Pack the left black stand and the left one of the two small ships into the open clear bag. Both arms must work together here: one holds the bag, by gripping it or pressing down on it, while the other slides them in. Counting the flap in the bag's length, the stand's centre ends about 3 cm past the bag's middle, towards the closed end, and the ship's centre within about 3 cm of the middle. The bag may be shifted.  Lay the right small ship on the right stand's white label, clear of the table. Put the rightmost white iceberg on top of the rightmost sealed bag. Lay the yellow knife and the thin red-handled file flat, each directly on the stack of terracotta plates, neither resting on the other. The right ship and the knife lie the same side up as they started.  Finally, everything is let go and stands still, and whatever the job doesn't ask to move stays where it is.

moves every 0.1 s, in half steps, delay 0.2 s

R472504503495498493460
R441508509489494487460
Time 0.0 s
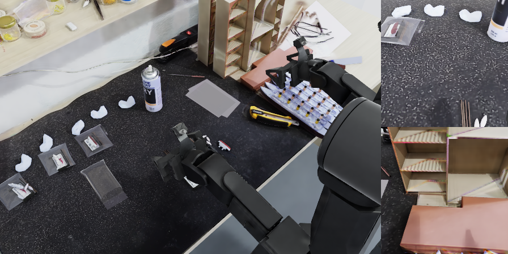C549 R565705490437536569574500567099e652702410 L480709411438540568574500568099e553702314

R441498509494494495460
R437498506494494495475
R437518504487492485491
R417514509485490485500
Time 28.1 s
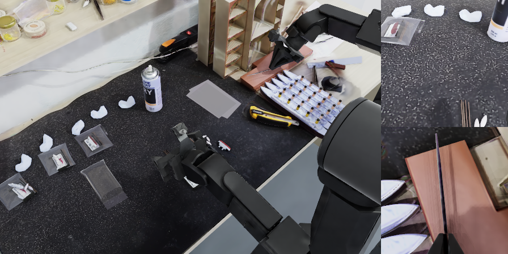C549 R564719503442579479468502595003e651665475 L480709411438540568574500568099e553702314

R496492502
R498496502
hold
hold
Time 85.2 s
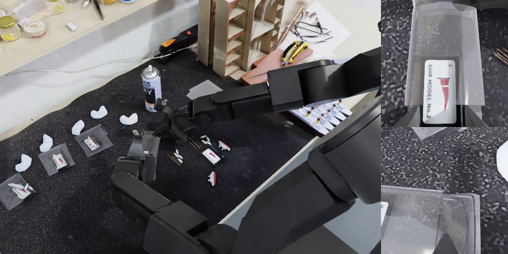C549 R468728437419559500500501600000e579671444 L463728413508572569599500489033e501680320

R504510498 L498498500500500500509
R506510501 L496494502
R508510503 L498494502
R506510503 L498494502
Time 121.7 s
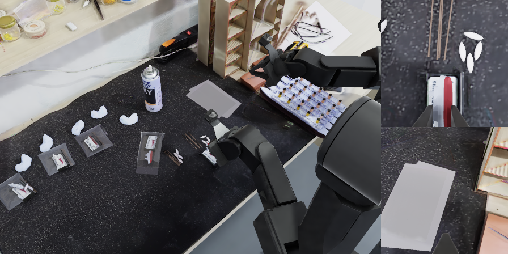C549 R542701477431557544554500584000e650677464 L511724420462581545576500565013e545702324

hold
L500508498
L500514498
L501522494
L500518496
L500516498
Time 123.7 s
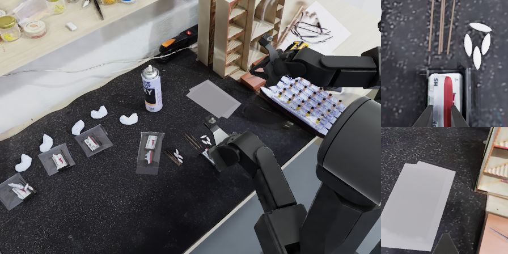C549 R542701477431557544554500584000e650677464 L511728419461580545576499565013e546702323

L502496502500500500505
L502490504
L502490504
L502492504
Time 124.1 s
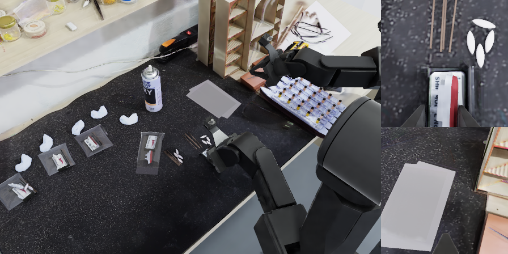C549 R542701477431557544554500584000e650677464 L511730419461581544576500566024e546702323

L500492502
L500494502
L500478502
L500464502
L495444506
L495434508506502503500
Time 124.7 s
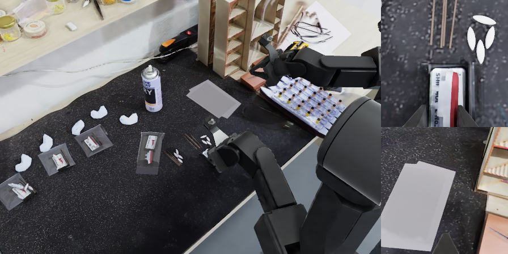C549 R542701477431557544554500584000e650677464 L512729418462582543575500566023e546702323

L468434525508506505540
L443442535507512507540
L435456530505510507532
L428468522501506506513
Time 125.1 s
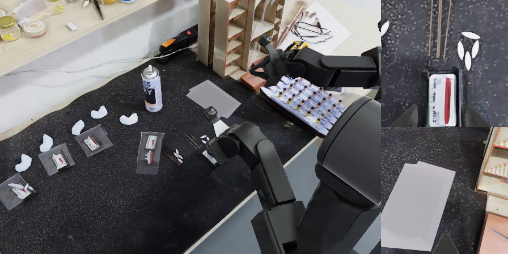C549 R542701477431557544554500584000e650677464 L510718422466581547579498561056e541701326

L435480526500510502500
L421478529500512504500
L438486516500506504500
L438490515500504504500
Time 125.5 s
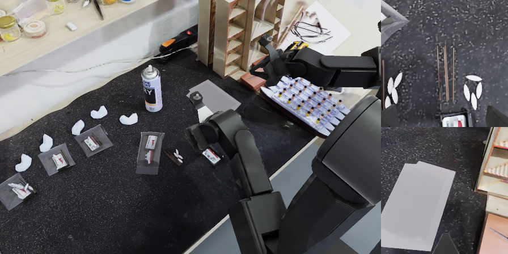C549 R542701477431557544554500584000e650677464 L500712427468580551583497555067e531699329

L440492525500510502500
L417486529498510504500
L430484518500504504500
L436494514500504504500
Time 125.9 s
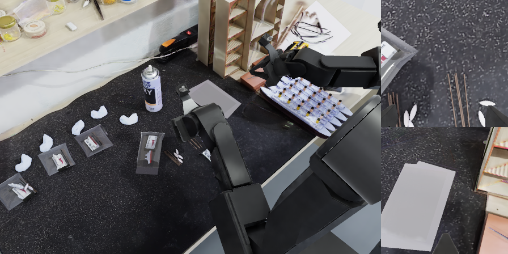C549 R542701477431557544554500584000e650677464 L491710432472579554588498548067e522695332

L438502520500512500500
L416502522498510502500
L426492513
L437502512498504502500
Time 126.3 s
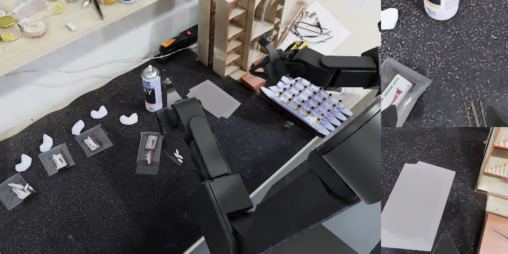C549 R542701477431557544554500584000e650677464 L478708438476578558592498539067e512689336

L438510520500512500500
L412512518498510502500
L431502510
L439512511496504500500
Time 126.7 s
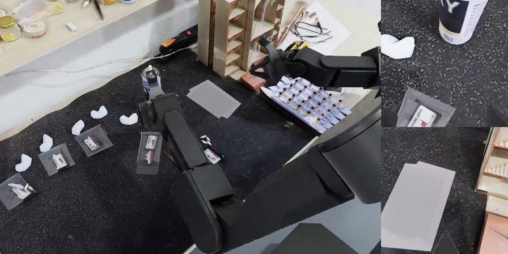C549 R542701477431557544554500584000e650677464 L470707442480576561594498533067e505684339

L448518521498512500500
L432522514496508500500
L435508510498506500500
L458512498
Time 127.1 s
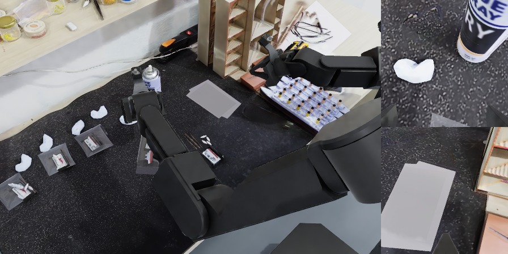C549 R542701477431557544554500584000e650677464 L458708448484575564597499525067e497677344

L474524498
L486528505
L483526507
L487516509498502500500
